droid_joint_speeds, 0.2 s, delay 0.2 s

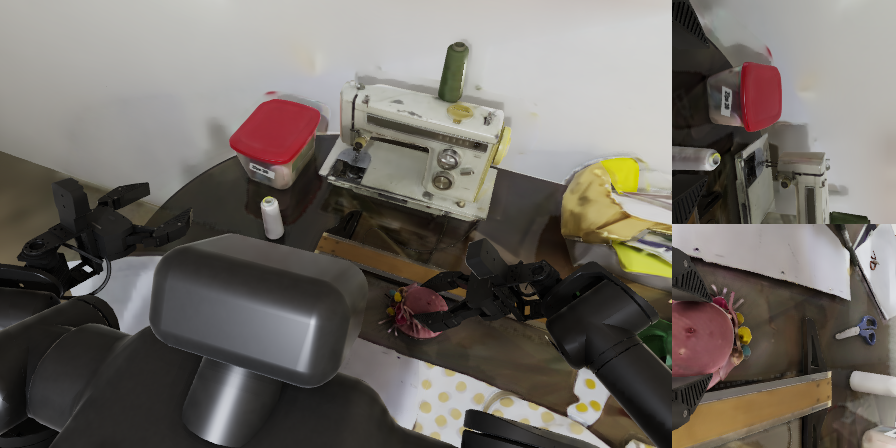R joints -20 -70 34 -118 -33 24 55, 386 -151 55, 3 71 -71, 100 -5 -1, 66. L joints 31 13 53 -154 36 50 -33, 377 348 218, 93 -24 -26, -26 -97 -2, 108. Camera -70 -112 822, 61 19 -77, 30 -95 0

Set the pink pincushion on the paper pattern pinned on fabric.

[0.03, 0.17, 0.21, -0.61, 0.09, 0.42, -0.36, 0.77, 0.00, 0.00, 0.00, 0.00, 0.00, 0.00, 0.00, 0.00]
